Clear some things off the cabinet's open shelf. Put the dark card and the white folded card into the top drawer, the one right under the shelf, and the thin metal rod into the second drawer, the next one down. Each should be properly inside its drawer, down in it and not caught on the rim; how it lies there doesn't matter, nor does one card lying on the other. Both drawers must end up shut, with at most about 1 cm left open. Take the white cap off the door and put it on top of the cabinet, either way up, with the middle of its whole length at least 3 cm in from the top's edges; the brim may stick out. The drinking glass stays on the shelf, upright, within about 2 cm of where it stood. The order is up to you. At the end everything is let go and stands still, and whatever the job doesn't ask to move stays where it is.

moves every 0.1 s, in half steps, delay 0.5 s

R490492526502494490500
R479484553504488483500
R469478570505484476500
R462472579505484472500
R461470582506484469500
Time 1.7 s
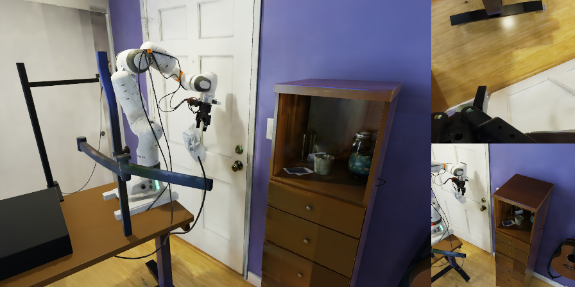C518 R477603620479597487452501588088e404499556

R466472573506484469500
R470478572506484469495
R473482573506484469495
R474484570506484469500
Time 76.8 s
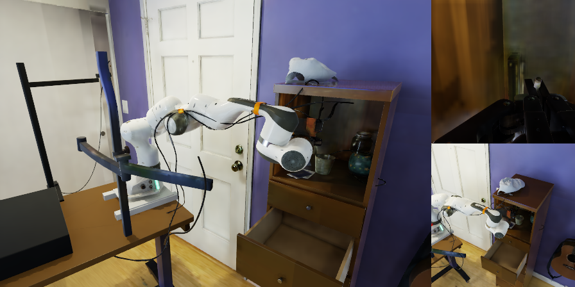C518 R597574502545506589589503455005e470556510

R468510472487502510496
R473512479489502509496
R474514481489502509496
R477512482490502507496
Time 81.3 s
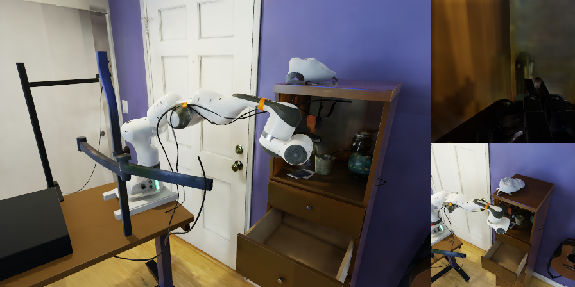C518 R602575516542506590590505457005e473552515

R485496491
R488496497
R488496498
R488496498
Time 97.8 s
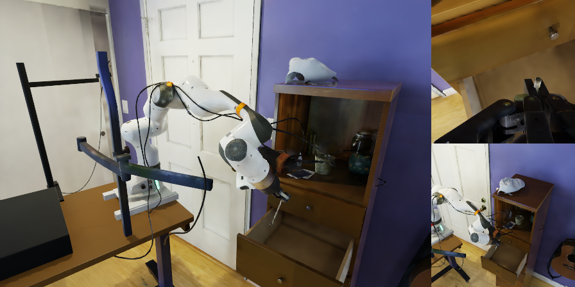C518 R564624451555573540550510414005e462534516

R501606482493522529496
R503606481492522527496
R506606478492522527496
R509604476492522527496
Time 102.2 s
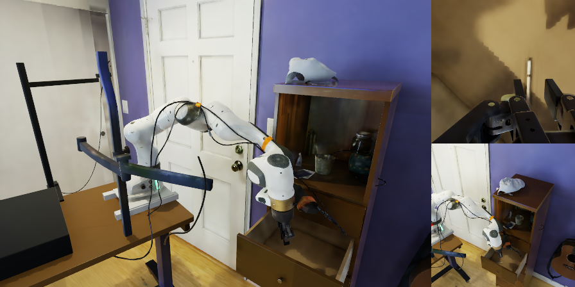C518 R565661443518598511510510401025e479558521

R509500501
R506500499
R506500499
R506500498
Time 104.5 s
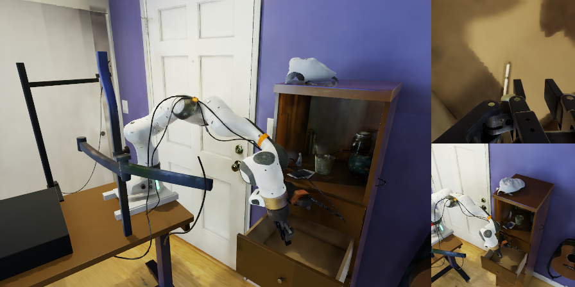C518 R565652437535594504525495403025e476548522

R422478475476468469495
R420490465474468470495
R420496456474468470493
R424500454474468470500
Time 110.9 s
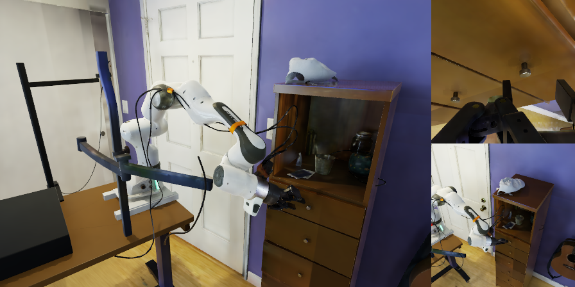C518 R580626454587544523550424459045e459532514

R504502498
R504502498
R504502498
R504502498
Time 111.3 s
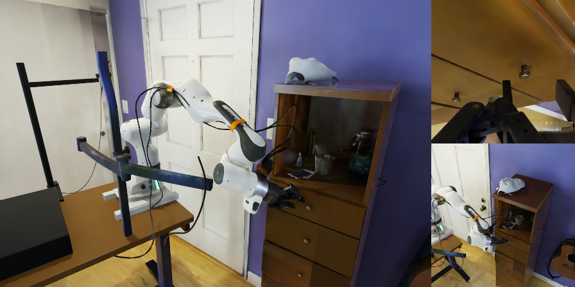C518 R579626454586545522551424459045e459532515

R504502498
R526514504
R545528509
R564536512
R575542513
R569534507
R556524500
R540512492503504497460
R527502486503504497460
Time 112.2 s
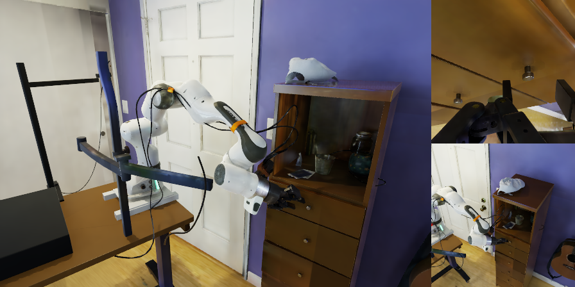C518 R582628456586546523551424460045e461534515

R519496488503504497460
R515496489503504497469
R510504493504502498479
R507510497504502498486
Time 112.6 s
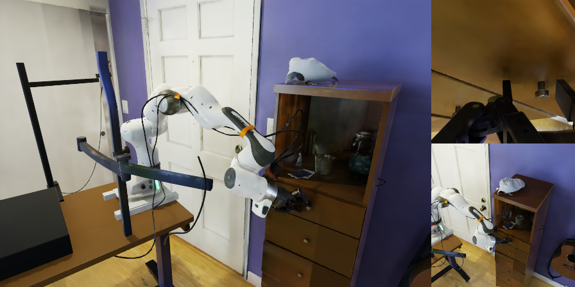C518 R589634459585547523552424461043e465538515

R507510497504502498486
R507510497504502498486
R507510497
R507510497
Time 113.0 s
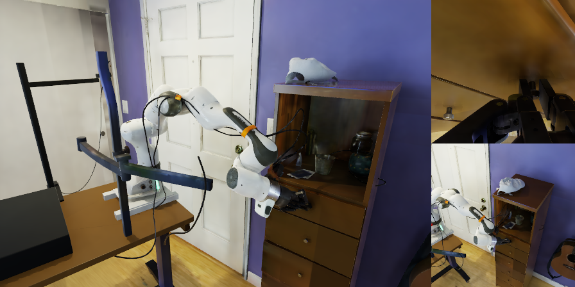C518 R591632457586546523551424461014e465539514

R507510497
R507510497
R497510484
R487510471
R468510446499506498490
R450510424497508499490
R454510428497508499490
R444510415494508501490
R438510407489508500490
R450510424489508500490
R445510417487508501490
R440510411486510502490
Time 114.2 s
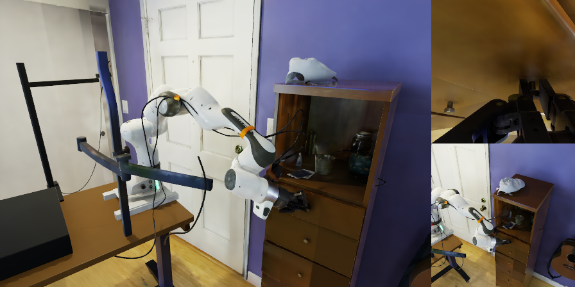C518 R587632453586545522550424459014e464539513

R453510427487508501490
R445510419486508502490
R440510412486508502490
R453510427487508501490
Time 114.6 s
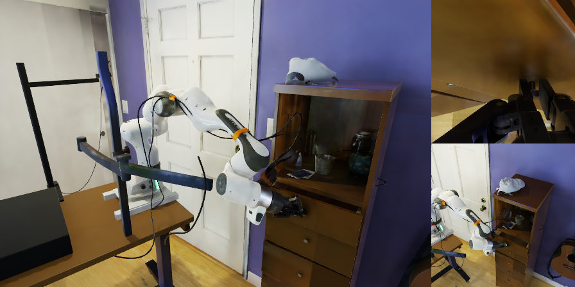C518 R581632445587545520549423458014e461539510

R447510418486508502490
R443510413486508502490
R454510428487506501490
R449510422487506501490
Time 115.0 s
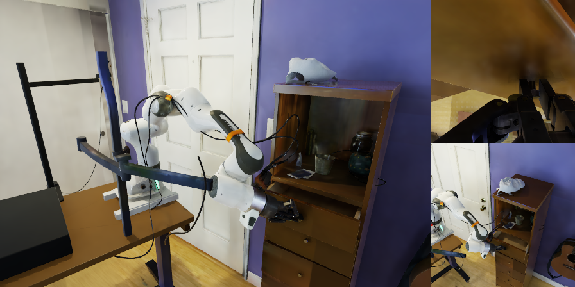C518 R575632437588545516548422459014e459539508

R447510418487506501490
R457510431489504500490
R462510438491502499490
R467510444492500501490
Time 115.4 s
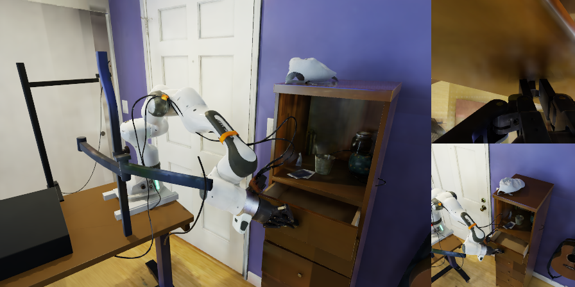C518 R568632428588546511547421459014e457539506

R477510456494500501522
R483510466494500501522
R491510473494498501522
R497506484496498500513
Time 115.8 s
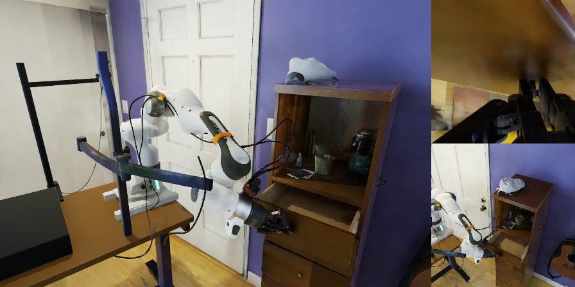C518 R562632421588547508546420460014e456540505

R502498490496496500500
R501492493496496500500
R500492496
R499494498
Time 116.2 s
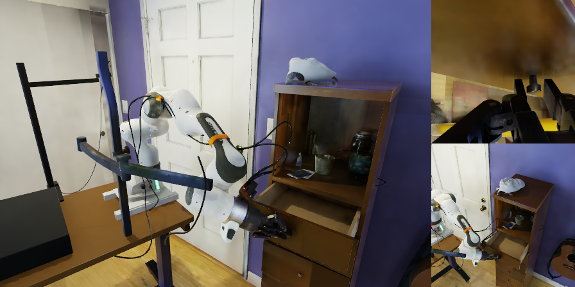C518 R559634417588547506546420460033e455541503

hold
R500500504
R500502504
R500502504
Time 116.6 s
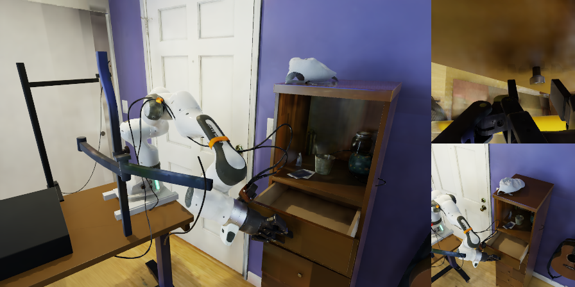C518 R560634415588547506546420461036e455542503

R470478500500500500508
R438454498500500500508
R441454499500500500507
R453460507
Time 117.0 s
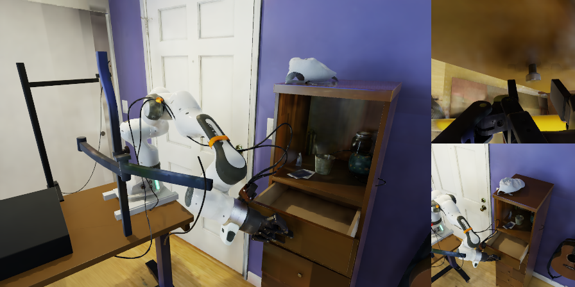C518 R559633415588548506546420462036e455542502

R470472517
R484486522
R489492524
R490492522
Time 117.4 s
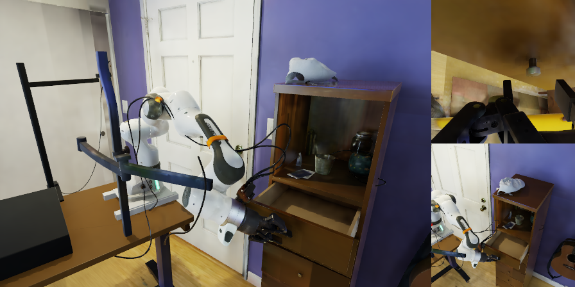C518 R555631413588548506547419463044e454541502

R493492518
R495492513
R497494508
hold
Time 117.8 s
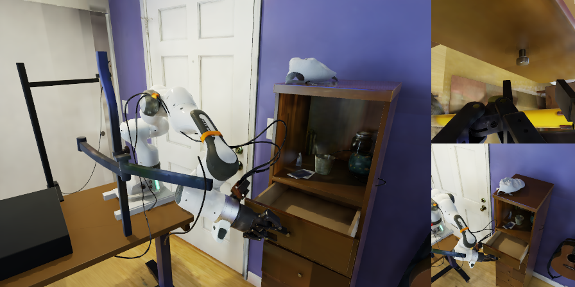C518 R553629413588548506546419463045e452538503

hold
R499504494
R501504493
R501502493
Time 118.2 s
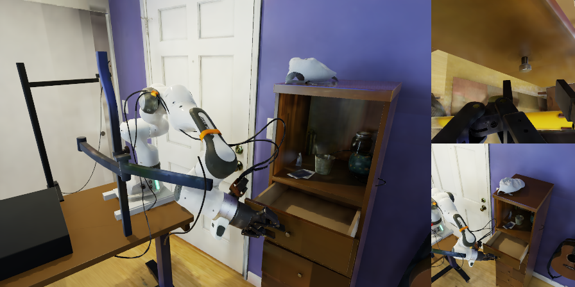C518 R552628415588548507546420463045e452536504

R501502493
R501502493
R501502493
R504502494
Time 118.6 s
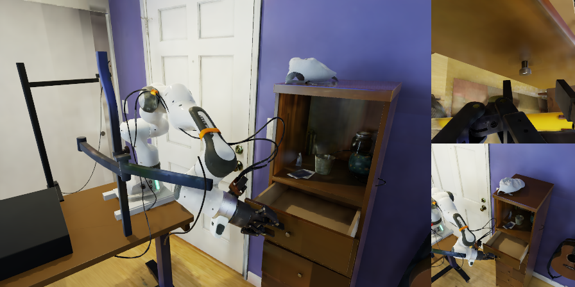C518 R551627416588547507546420463045e451536505

R504502494
R505502496
R503502497
R503502497
R503502497
R490464511510512502500
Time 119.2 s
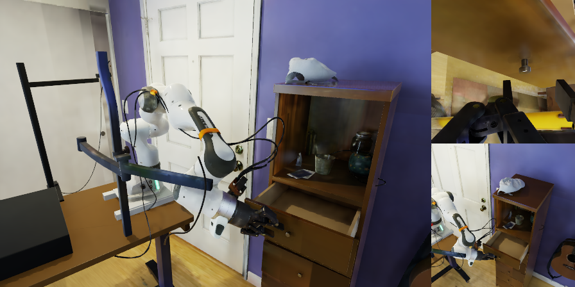C518 R551627415588548507546420462045e451536504

R475426528519524505500
R468390553530532509500
R462368579537534510500
R474382602540526513500
R483410616540518513500
R488440610539510514500
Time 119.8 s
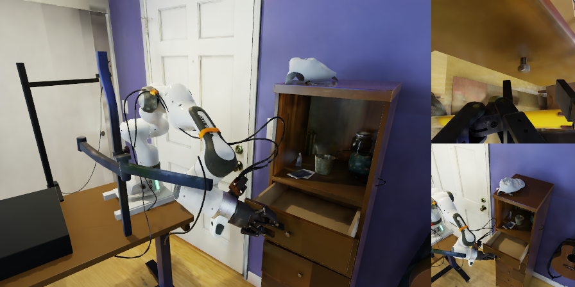C518 R551626414588548504546421459045e450533507

R502472606539502514510
R513492601539496514510
R522500597538492512507
R531504598539488509504
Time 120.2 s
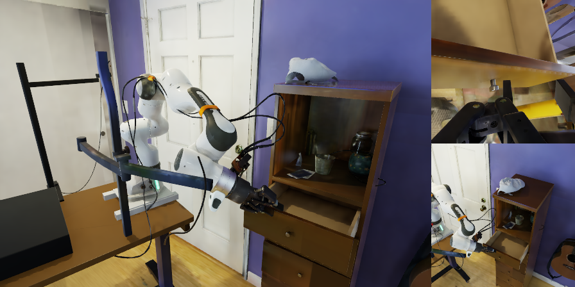C518 R551607423586551501542430442045e447522515

R536502598539486509505
R540500592536484508500
R547500589536484508505
R552502586536484508505
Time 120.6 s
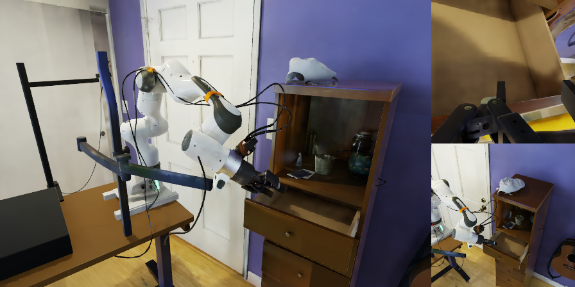C518 R555604436583556510547443432055e445517521

R553504584537484510500
R555506583537482510505
R557506582537482510505
R553506577537482510500
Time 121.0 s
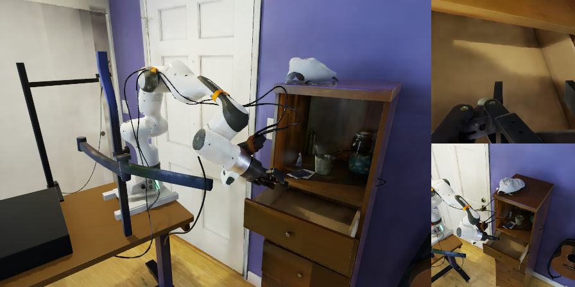C518 R561604450579556525554456429061e447518522

R551508574537484510500
R546508567537486510500
R539508560535486511500
R529506546528488510500
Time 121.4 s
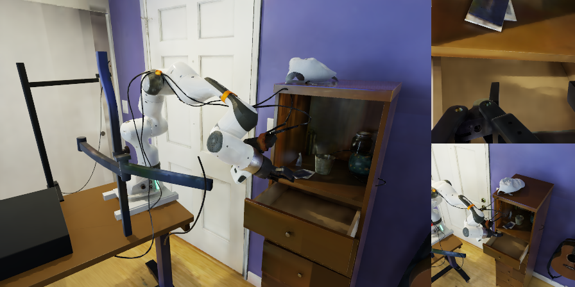C518 R569605462574554540561469428070e451521521

R524506540525490509500
R520504535524492509500
R516502532523494508500
R513500529520494507500
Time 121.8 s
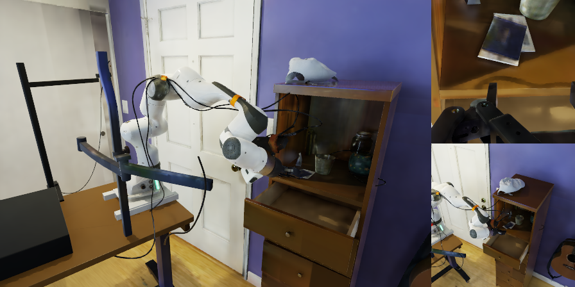C518 R577606473569549553567482428070e455526518

R512498528520494507500
R511498526520494507500
R510496524518494505500
R510498524518494505500
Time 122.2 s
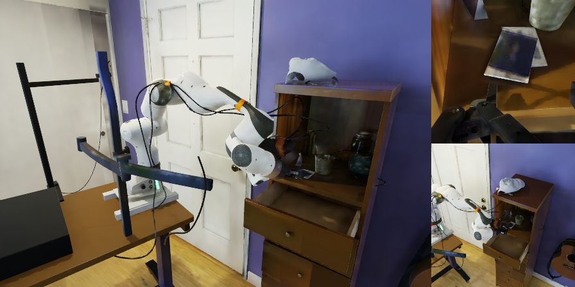C518 R580608477566545559570490429070e458530516

R507496521515496504500
R503494516512496503500
R501492513512498503500
R498490512511498504500
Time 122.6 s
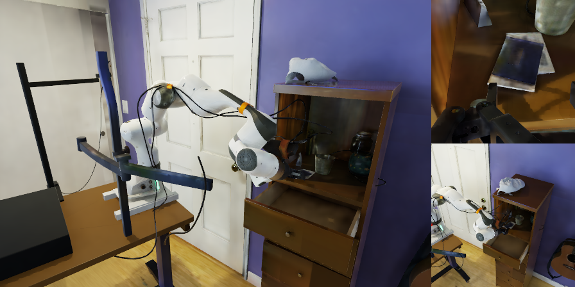C518 R582608480565543563571495430070e460532515

R498490510510498502500
R498490510510498502500
R499492507507498501500
R499496503
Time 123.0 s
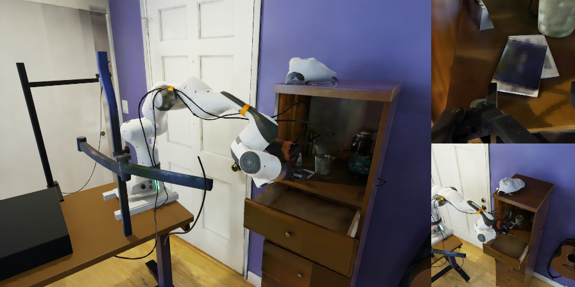C518 R583609481564542565572497431070e461534515

hold
hold
hold
hold
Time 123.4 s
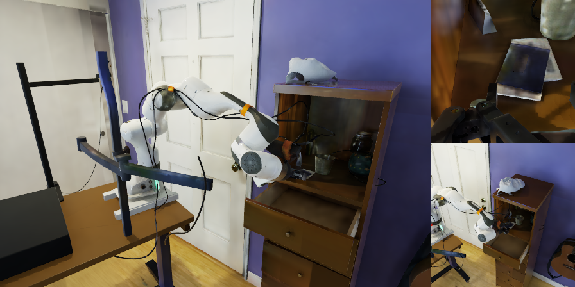C518 R583608483562541566573500432070e461534514

hold
hold
hold
R510506513500498500511
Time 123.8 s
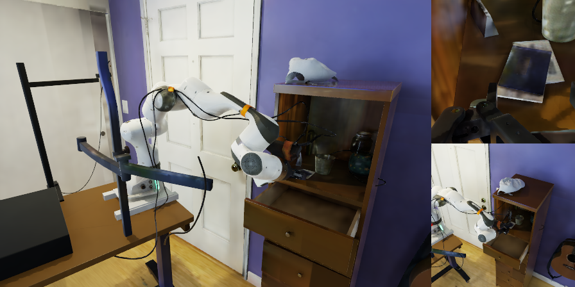C518 R583608483562540567573501432070e461535514

R518512521498496501511
R522516525498496501508
R523520523498496501504
R519520518
R516520511
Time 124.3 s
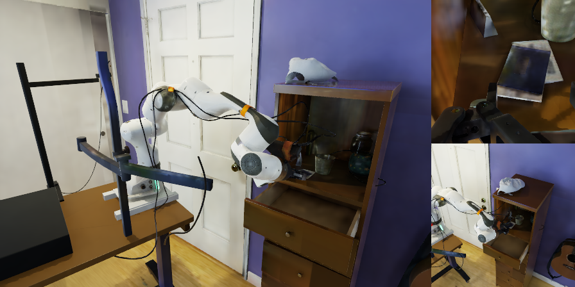C518 R583608483562540567573501432072e461535514

R514518507498500501500
R512518502
R511520500
R508518499
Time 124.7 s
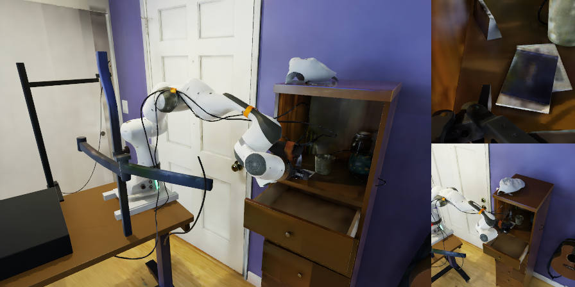C518 R585610487560540569575501434085e463536515

R507514497
R507508497
R507508497
R507508497
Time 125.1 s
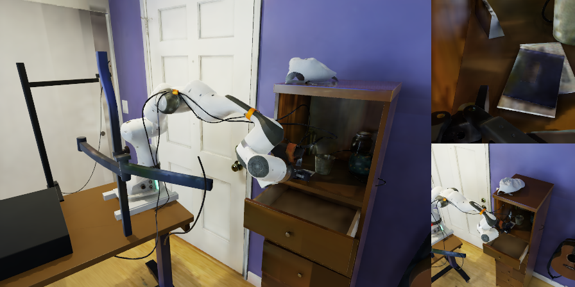C518 R586612489560540570575502434085e464537515

R507508497
R507508495
R506508498
R504506498
R502506499
R500506500
R498506501
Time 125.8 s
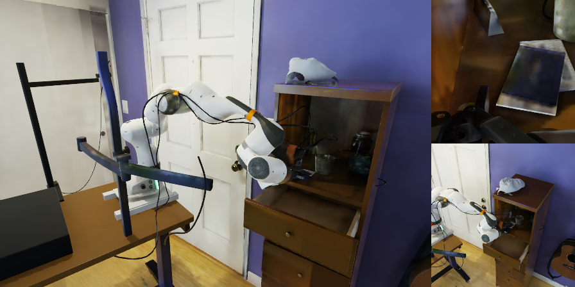C518 R587613488560540569575502434085e464538515

R498506501
R498506501
R498506501
R498506501
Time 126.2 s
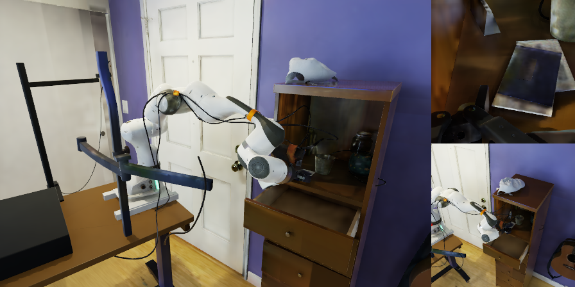C518 R587613488560540569575501434085e465538515

R498506501
R498506501
R498506501
R498506501499500503460
R498506501499500503460
R498506501499498503460
R496508500499498503460
R496512500497498503460
R496512500497500503460
R496512500497500503460
